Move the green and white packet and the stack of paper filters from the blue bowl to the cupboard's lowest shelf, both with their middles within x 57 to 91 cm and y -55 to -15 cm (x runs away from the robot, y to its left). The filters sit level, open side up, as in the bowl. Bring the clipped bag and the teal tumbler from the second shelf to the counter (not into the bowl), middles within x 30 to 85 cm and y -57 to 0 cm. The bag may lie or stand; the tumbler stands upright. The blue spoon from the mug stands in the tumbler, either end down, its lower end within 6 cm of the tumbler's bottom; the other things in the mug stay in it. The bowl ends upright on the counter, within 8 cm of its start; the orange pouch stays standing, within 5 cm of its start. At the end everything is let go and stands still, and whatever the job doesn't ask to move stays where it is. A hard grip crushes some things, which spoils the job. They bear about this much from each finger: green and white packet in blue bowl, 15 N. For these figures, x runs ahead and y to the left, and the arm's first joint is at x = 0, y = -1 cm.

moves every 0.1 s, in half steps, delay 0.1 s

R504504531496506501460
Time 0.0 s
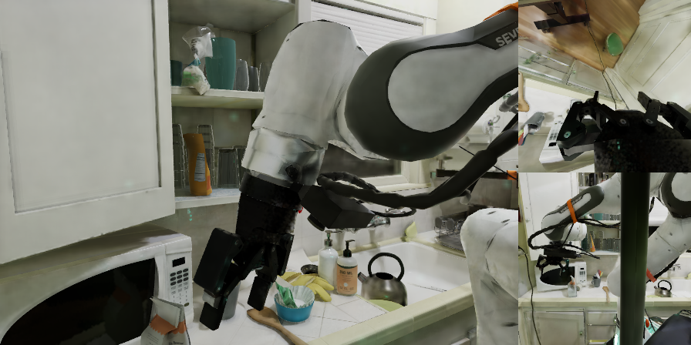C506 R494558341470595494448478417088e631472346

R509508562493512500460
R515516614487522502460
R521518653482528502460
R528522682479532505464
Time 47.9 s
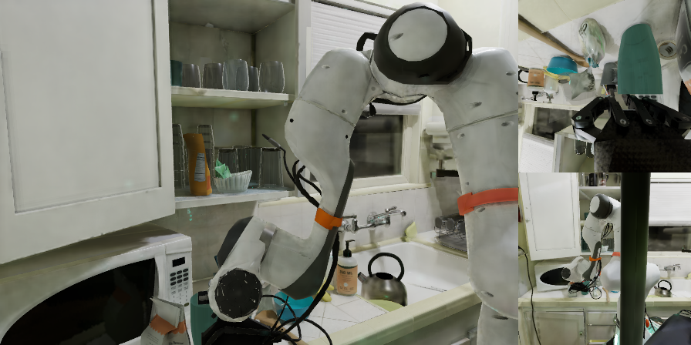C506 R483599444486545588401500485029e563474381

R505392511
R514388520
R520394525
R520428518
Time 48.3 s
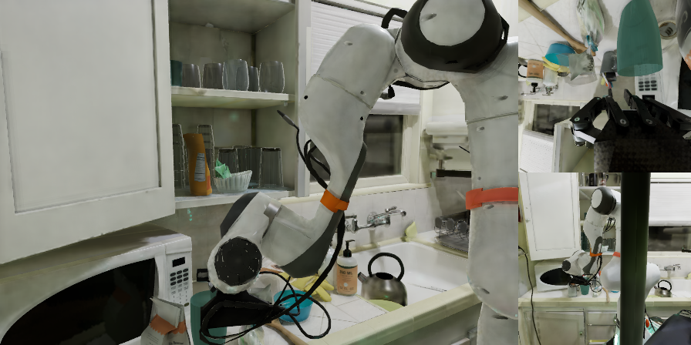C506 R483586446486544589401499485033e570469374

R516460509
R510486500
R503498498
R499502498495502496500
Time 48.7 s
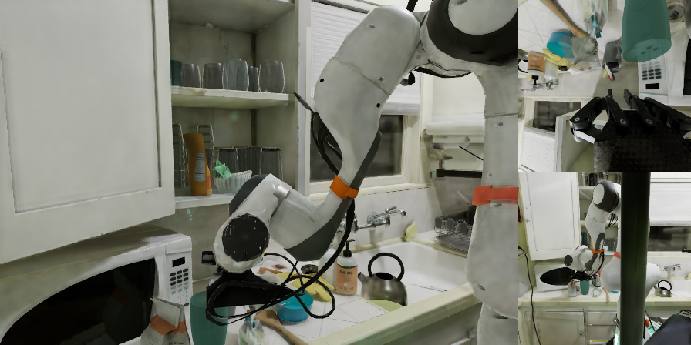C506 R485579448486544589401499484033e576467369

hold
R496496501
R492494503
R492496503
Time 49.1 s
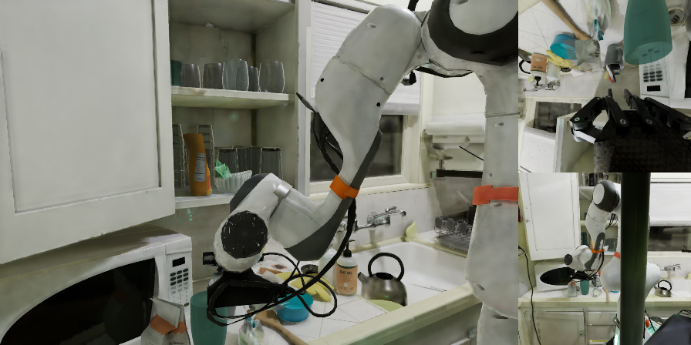C506 R486579448487546588401500485033e576466369

R494498502
R496500501
hold
hold
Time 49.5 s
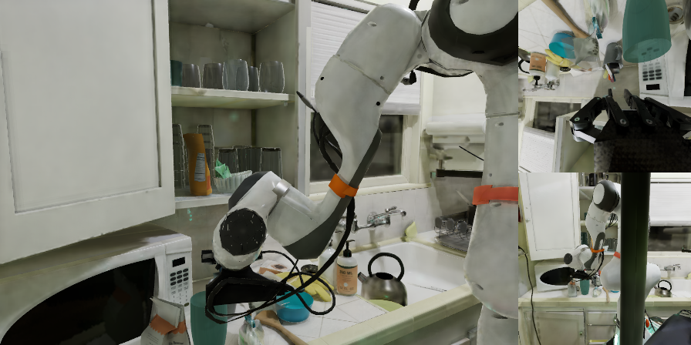C506 R485579448487546588401500485033e576466369

hold
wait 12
R499500503501498502500e500500500
R495500511499496503500e501500504
R489500522499494506500e501502512
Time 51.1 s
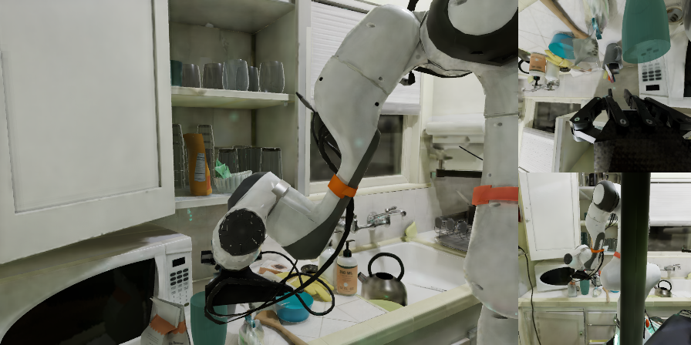C506 R485579448487546588401500485033e576467369

R479500536497490509500e500502522
R472502548495484513500e502504530
R472502558492482517500e503506539
R475504563491480518500e507506546
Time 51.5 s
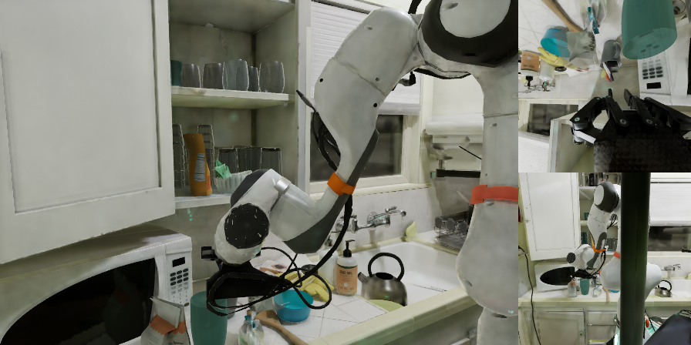C506 R483578453482546587402497481033e576467371

R480502567488480518500e514506551
R485498566488480518500e519506552
R493494563488480518500e524506552
R500492560487482516500e528506548
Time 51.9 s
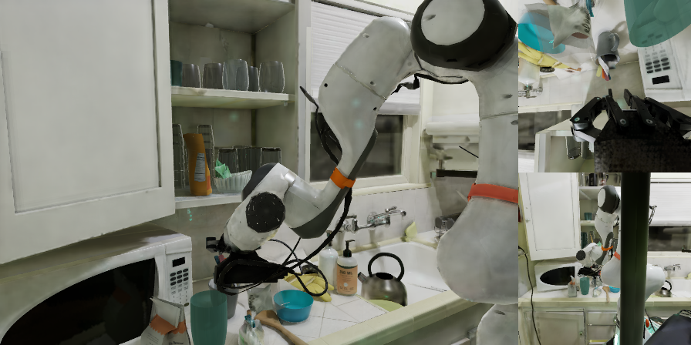C506 R482578465471548583404489473033e578467378

R507488553487482516500e532506543
R513486547489484515500e535504537
R516486537489486512500e532504529
R513488525492488510500e528502522
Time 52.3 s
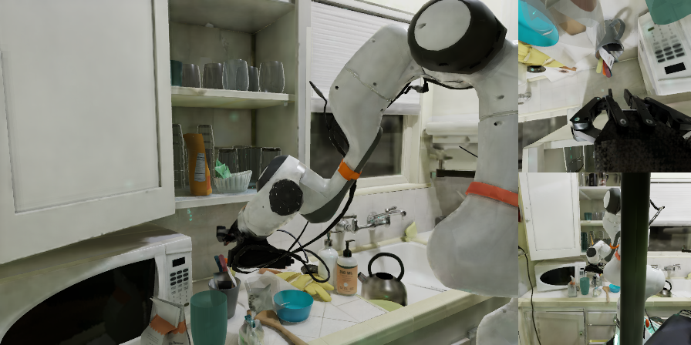C506 R485575476462550578408482467033e583468384

R507492510493490507500e519502514
R499498498495492506500e509500506
R495500489496494505500
R493502486498494504500
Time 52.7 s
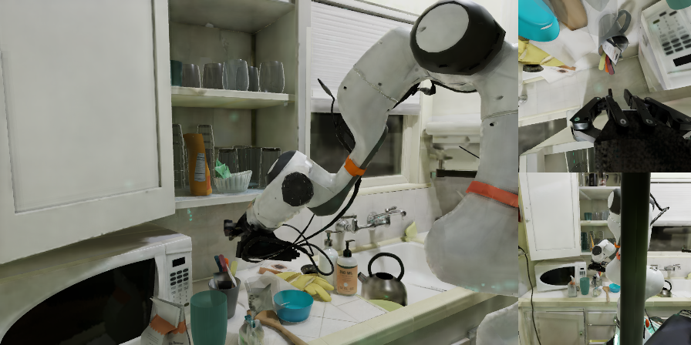C506 R487574479459551576409479465033e586469387

R493502486
R494502485
R495502486
R496500488
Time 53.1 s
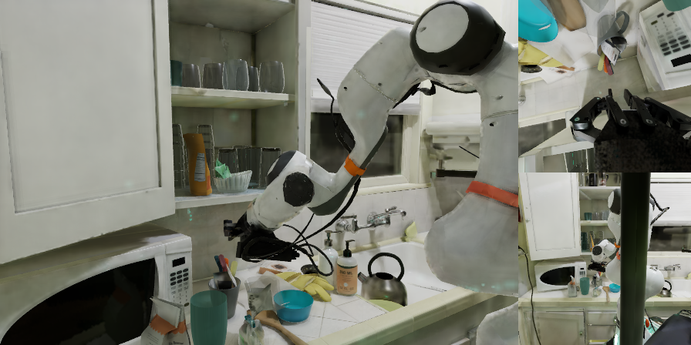C506 R486574478458551575409478464033e586469387

R497500492
R499498496
hold
hold
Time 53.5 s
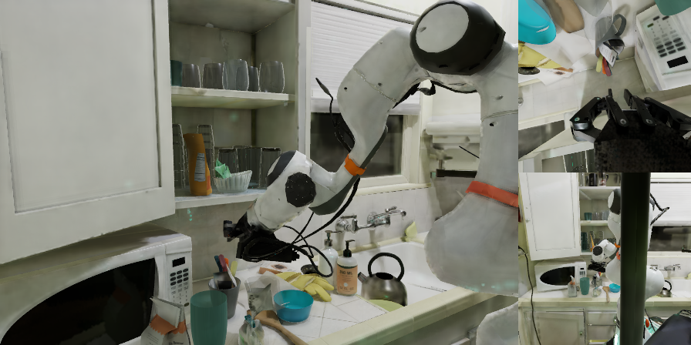C506 R486574477457552574410477463033e586469387

hold
R503498501
R504498502
R504498502
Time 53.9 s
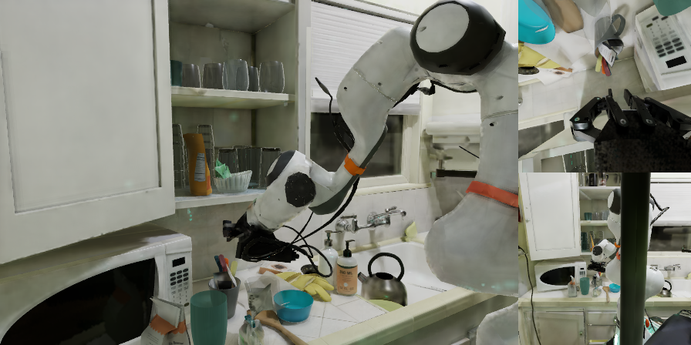C506 R485574477456551574410477463033e586469387

R506500501
R504502499
hold
hold
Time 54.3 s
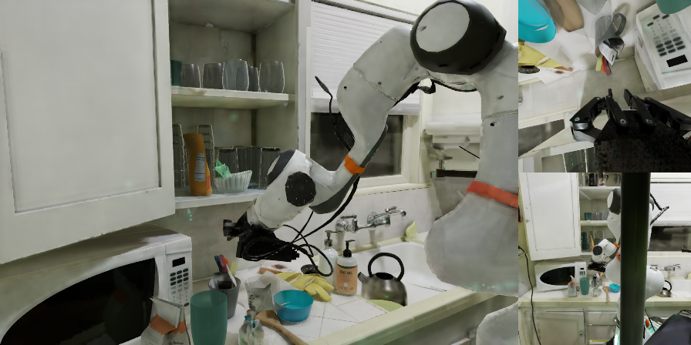C506 R486574477457551574410477463033e586468386

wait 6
R497502502e503502508
R492508506497498499500e511508526
R484518511492494498500e524520556
R472528519486488500500e542536593
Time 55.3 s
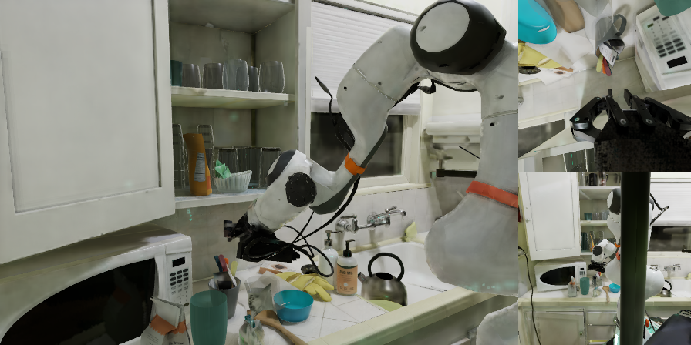C506 R486574477457551574410478463033e586469387

R463536531481482501500e562558632
R456542545476478504500e585582665
R456544559474476508500e603610684
R457542571473476514500e616636690
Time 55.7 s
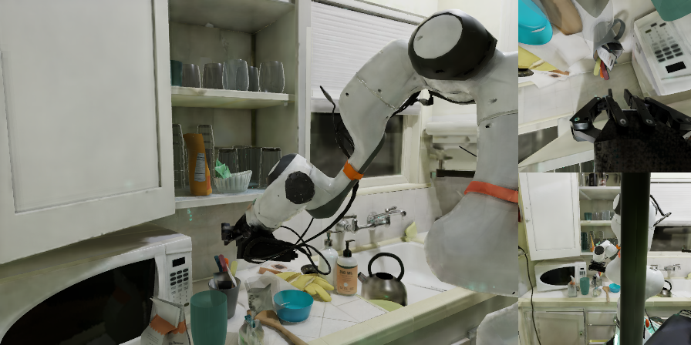C506 R483579480452557567413477457033e592475400

R460536579475476520500e624660684
R466530584477478523500e624676667
R474526586481480525500e619686644
R481522586484484526500e609686619
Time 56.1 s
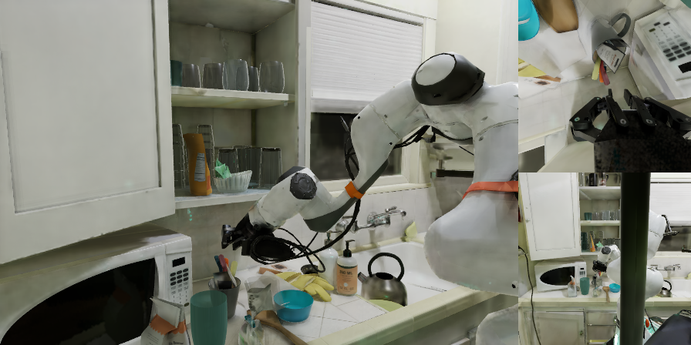C506 R480583488444559558418470451033e603488417

R490518580488488525500e593674593
R492512569491492523500e575652570
R492506552494494519500e556620549
R491498536495496513500e536584531
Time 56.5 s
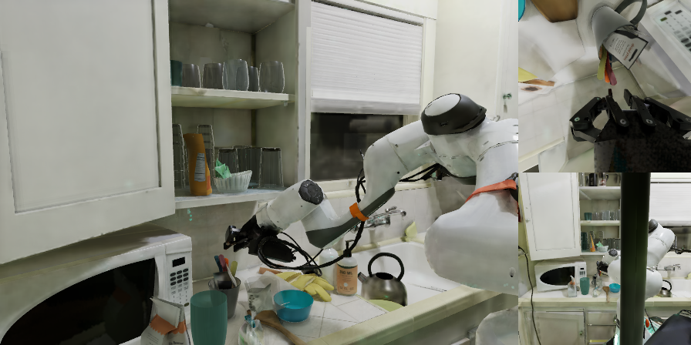C506 R480588498435557551424460448033e615507430

R490492524497498509500
R492488520497500507500
R495488518
R498490518
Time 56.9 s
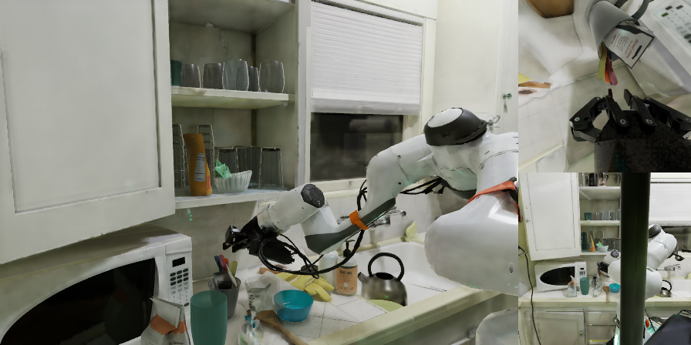C506 R479588499433555550426457448033e617513432

R501492519
R501496516
R502500511
R501502504
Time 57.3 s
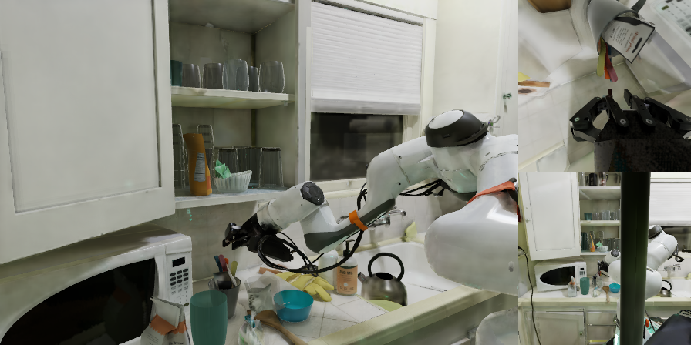C506 R479587501433555550426456449033e618514433

hold
hold
hold
hold
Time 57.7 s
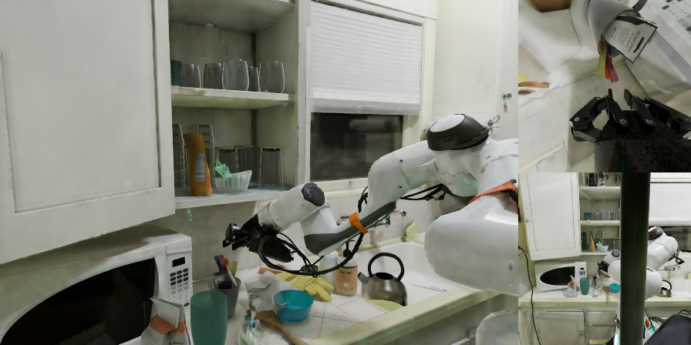C506 R479587501432554549427455448033e619517433

hold
hold
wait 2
R496512508494502499500
R486520515486502500500
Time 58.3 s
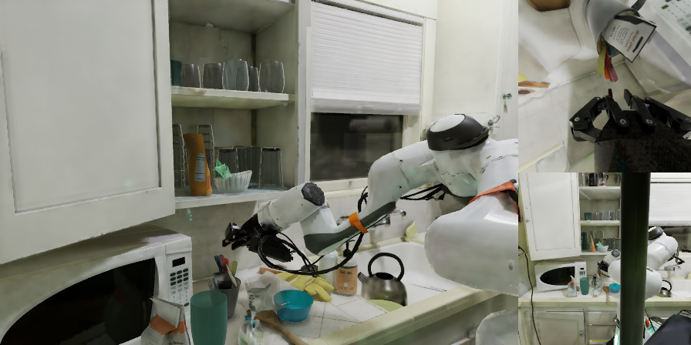C506 R479587501432555549427455449033e618517433

R479530522480502499500
R470534523477502501500
R466530521481500501500
R466524521484500501500
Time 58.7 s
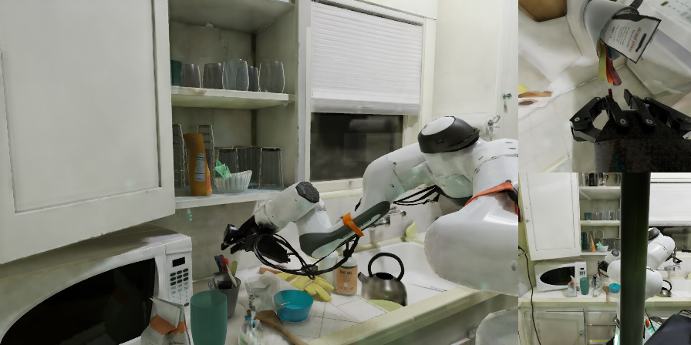C506 R477591504433560544425450456033e614518435

R471518518491498501500
R475514517
R480514514
R482518512
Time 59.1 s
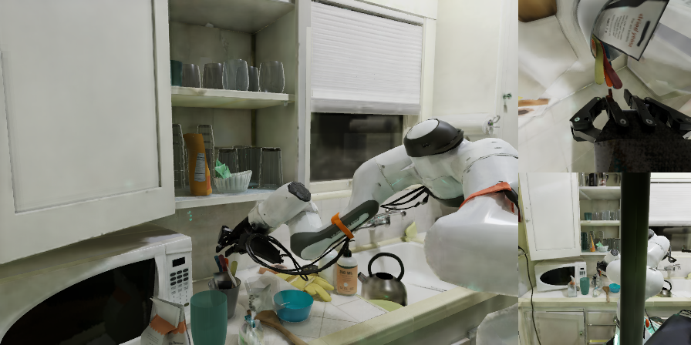C506 R473594507434562541425447460033e608518436

R480520509
R477524509
R474526508
R471528508
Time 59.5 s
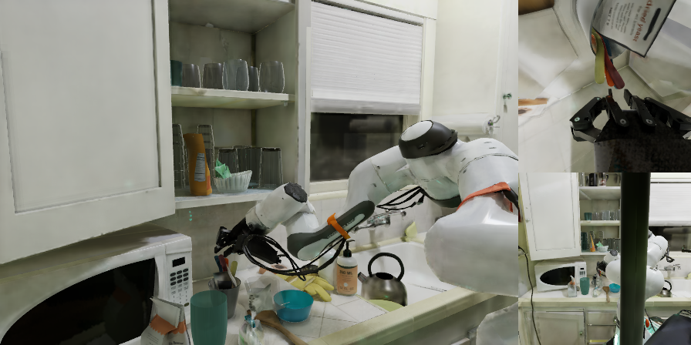C506 R471595509435563542424448460033e605519437

R476524504
R481520501
R487518499
R490516500
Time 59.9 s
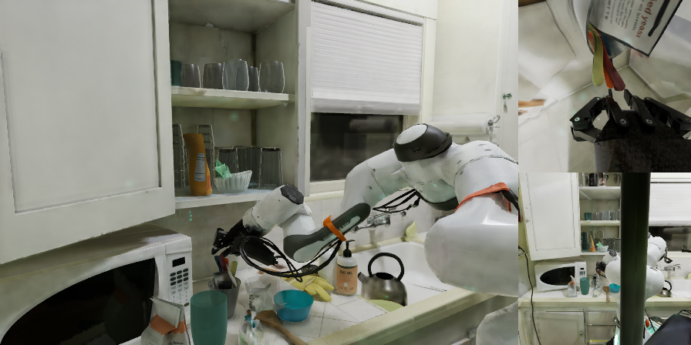C506 R469597510434563542425448460033e603521438

R492516498
R491514497
R493508497
R494504499
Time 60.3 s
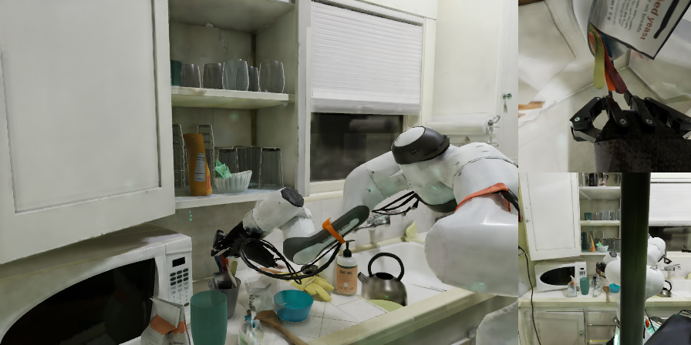C506 R468598510433562541426447459033e603522438

hold
hold
hold
hold
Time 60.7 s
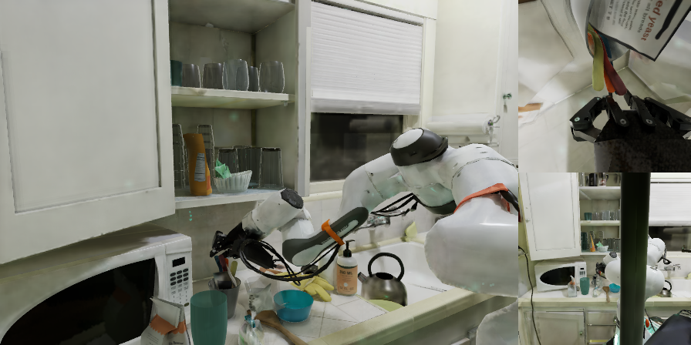C506 R468599510433562541426447459033e602523438

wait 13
R503498498500500500467
R503498498500500500467
R503500498500500500471
R503500498500500500479
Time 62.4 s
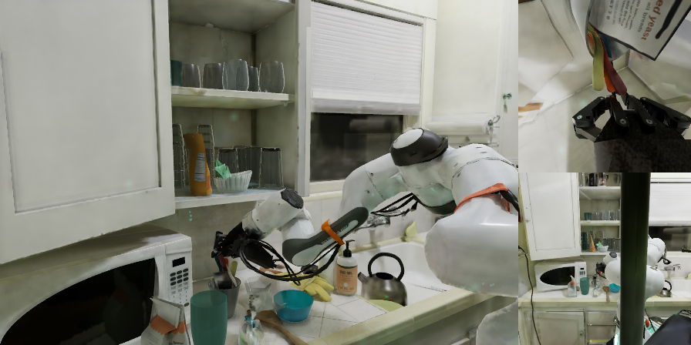C506 R468599510433562541426447459012e602523438

R503500498500500500488
R503500498500500500490
R503500498500500500490
R502498499500500500490
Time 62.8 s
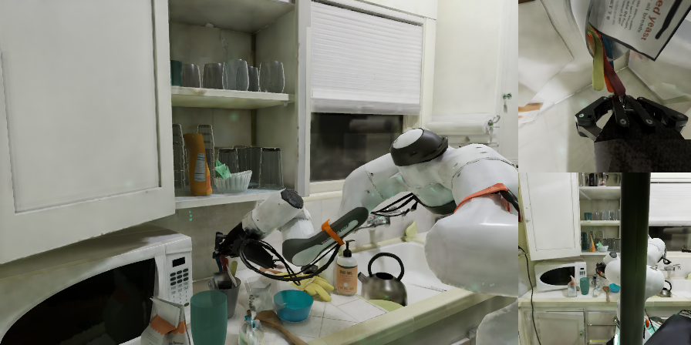C506 R468599510433562541426447459010e602523438

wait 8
R502490499506502501490
R506478498511504502490
R507464495518506505490
R511458495519510506490
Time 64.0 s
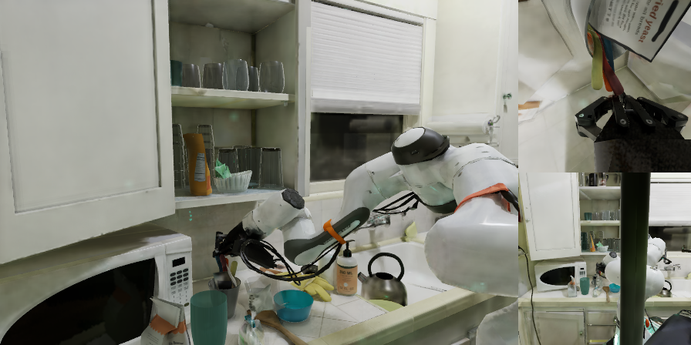C506 R468596508432559543427448456010e604522438

R510458490517510508490
R506458484514510510490
R504460478514510510490
R501460477514510510490
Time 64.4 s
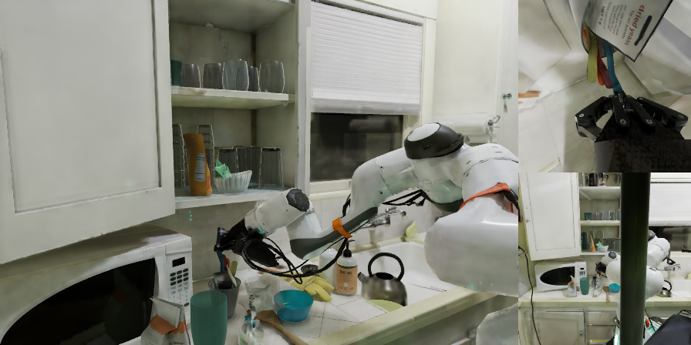C506 R470590505431553549427450452010e609521437

R504458481517514503490
R505456487519520496490
R507452493522522490490
R508448494526524485490
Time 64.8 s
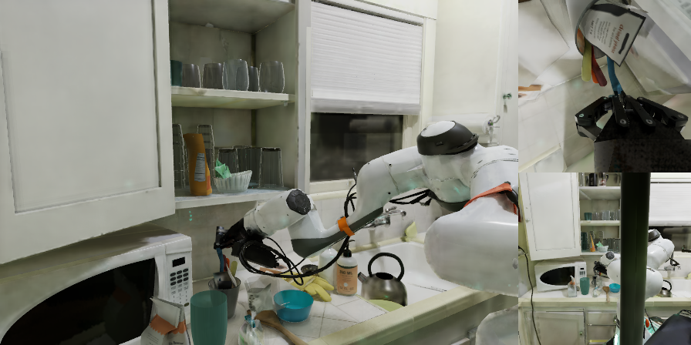C506 R470587501434551556425454452010e613520436

R509442496529526482490
R511436495532526483490
R509428492533526485490
R505424489534526486490
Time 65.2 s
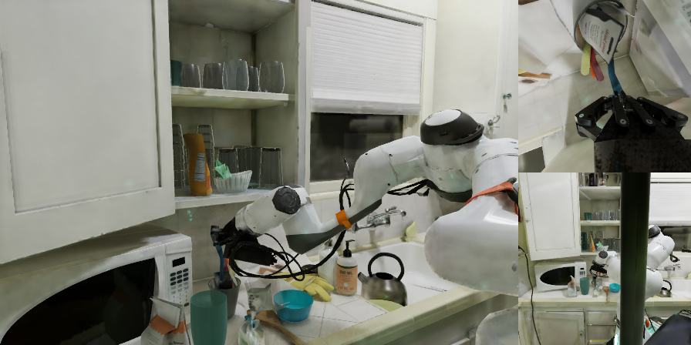C506 R471583497445550567416467456010e612513433

R499418484536526489490
R494414477539526493490
R494406470539522500490
R498400465539518504490
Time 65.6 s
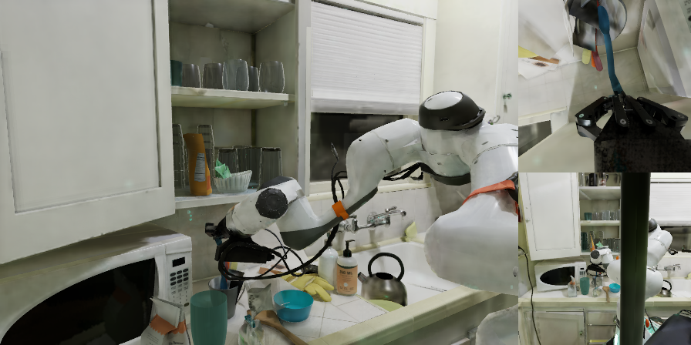C506 R471575492457541580410481462010e607503429

R500398461536514509490
R500400458533510513490
R487416453526508513490
R476430448520506511490
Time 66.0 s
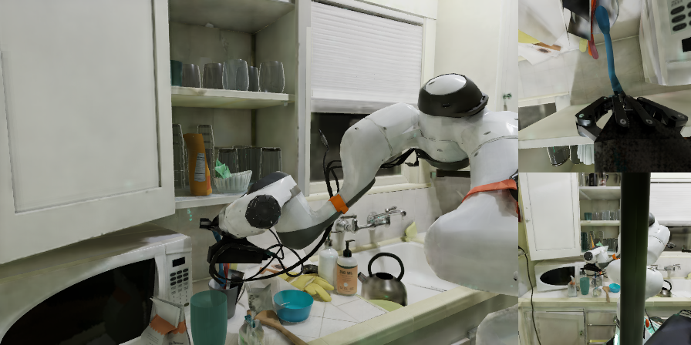C506 R470566484461530587408485464010e604496424

R476444465514504510490e474470477
R480452485511504509490e479478483
R489456502508506509490
R492458510507506507490
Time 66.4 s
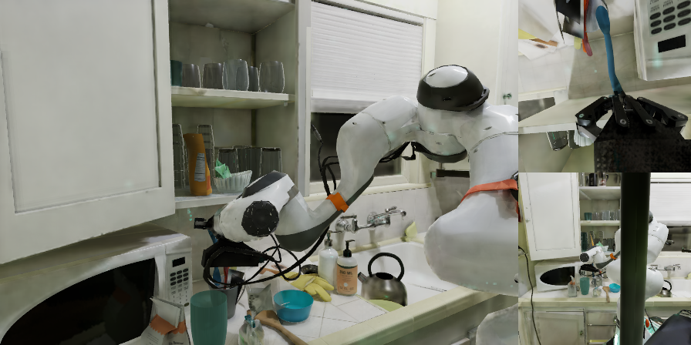C506 R468564478460526588409485462010e601493422

R494462512506506508490
R492462510505506507490
R491466508505504507490
R490474507
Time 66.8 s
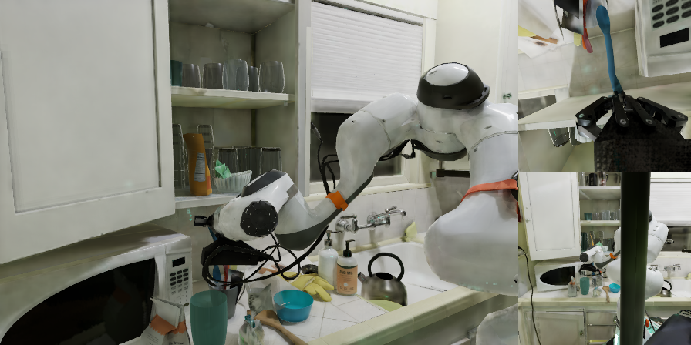C506 R469562479461524589408484464010e601492422

R495486506
R496496505
hold
R500504500
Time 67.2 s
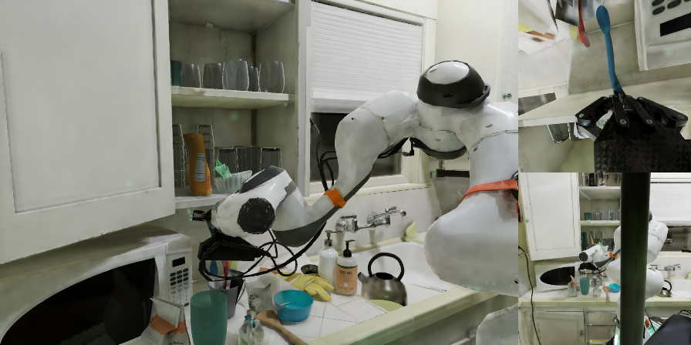C506 R468559479461522589408483464010e600491421

R500504500
R500504500
R500504500
hold
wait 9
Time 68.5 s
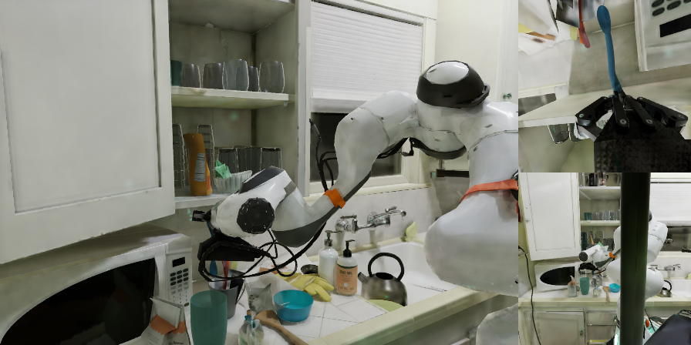C506 R468559479461522589408483464010e600491421

R502488474498500504490
R504476446498500508490
R499460411493498507490
R499448386490496507490
R500446376483490500490
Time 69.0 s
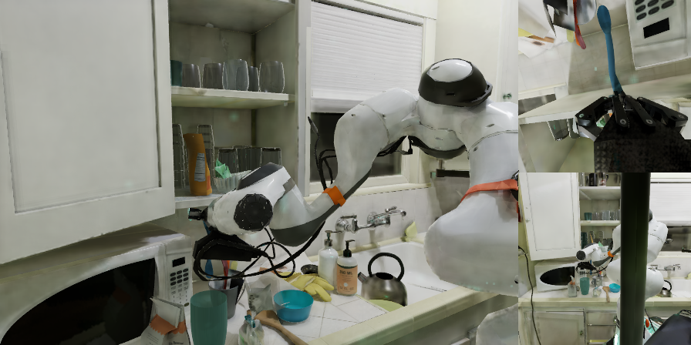C506 R466556472460524589409480464010e601490420

R501448378480486492490
R515490402478482486490
R524530423475478485490
R524572457479482488490
